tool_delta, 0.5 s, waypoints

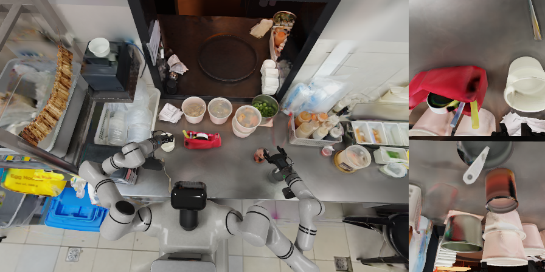R 342 985 359, -20 50 85, -96 7 -26, 62. L -162 1017 442, 26 79 55, -96 19 18, 24. Camera 1185, 2 92 40, 100 -2 0

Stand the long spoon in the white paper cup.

R500500500500500500501 L606533503479537474501
